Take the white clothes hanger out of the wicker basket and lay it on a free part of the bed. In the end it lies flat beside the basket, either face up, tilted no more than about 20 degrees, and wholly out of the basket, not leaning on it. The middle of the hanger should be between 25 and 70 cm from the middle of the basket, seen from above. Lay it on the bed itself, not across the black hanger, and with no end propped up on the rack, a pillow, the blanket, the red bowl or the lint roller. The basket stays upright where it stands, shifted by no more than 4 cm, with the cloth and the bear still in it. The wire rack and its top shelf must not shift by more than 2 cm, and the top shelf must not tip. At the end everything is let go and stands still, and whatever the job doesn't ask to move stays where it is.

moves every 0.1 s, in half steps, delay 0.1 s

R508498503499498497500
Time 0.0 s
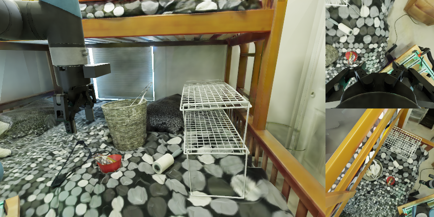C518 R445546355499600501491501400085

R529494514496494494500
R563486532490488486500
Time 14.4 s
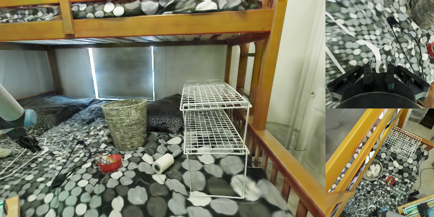C518 R328621453539590519589468466044

R498484499
R496472499
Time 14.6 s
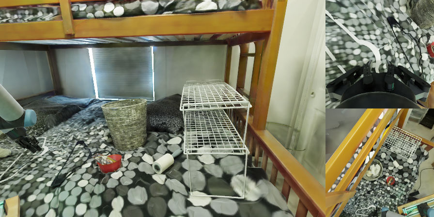C518 R328620453539590519589468466045

R494464500
R496456501
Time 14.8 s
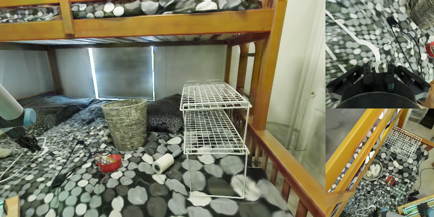C518 R328619452539590518588468466045

R496456501
R496454501
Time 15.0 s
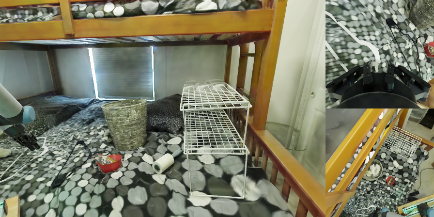C518 R328616452540590518588468466045

R493454502
R493454502
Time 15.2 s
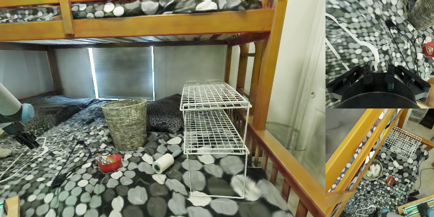C518 R327613452540590518588468466045

R494454500
R496454501
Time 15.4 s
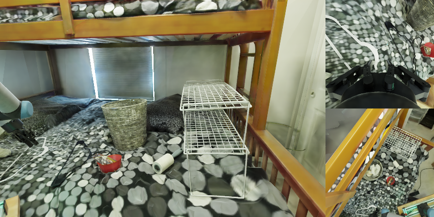C518 R327610452540590518588468466045

R496454501
R496454501
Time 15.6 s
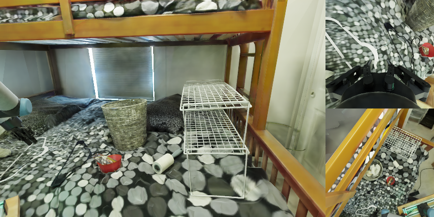C518 R326607452540590518588468466045

R494454500
R496464501
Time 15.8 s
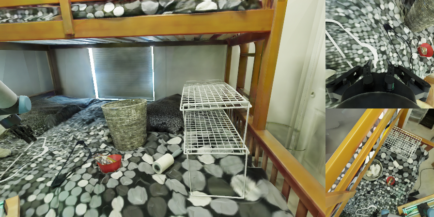C518 R326605452540590518588468466045

R497478501
R499486502
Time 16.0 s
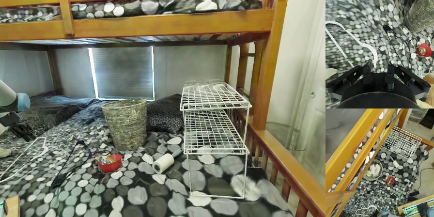C518 R326603451540590518588468466045

R499488502
R500488500
R500488500
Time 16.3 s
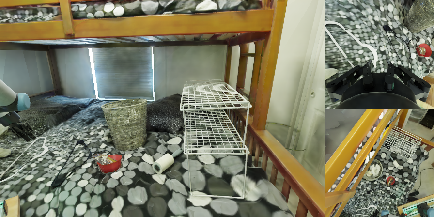C518 R326602452539590518588468466045

R500492500
hold
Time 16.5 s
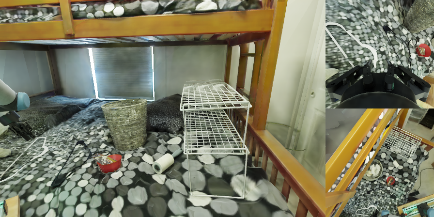C518 R326601452539590519589468466045

hold
hold
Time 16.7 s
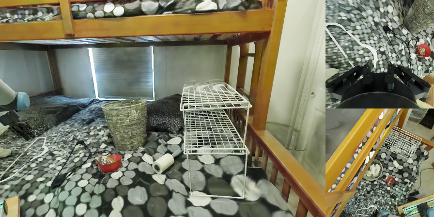C518 R326601452539590519589468466045

hold
hold
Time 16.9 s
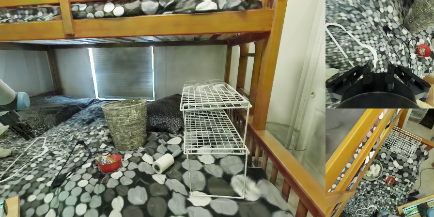C518 R326601452539590519589469466045

hold
hold
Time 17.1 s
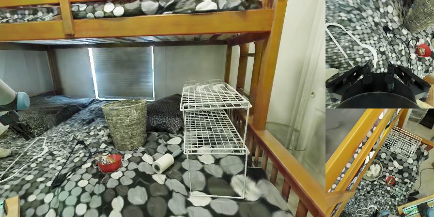C518 R326601452539590519589469466045

hold
hold
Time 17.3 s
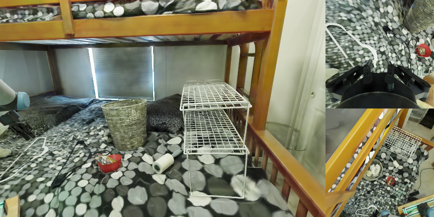C518 R326601452539590519589469466045

hold
hold
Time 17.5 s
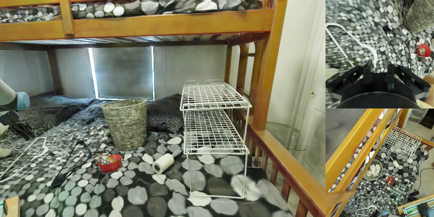C518 R326601452539590519589469466045

hold
hold
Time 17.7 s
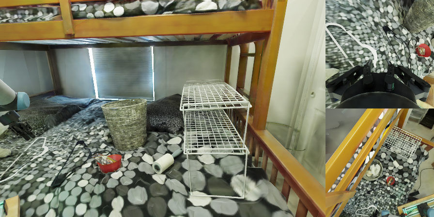C518 R326601452539590519589469466045

done
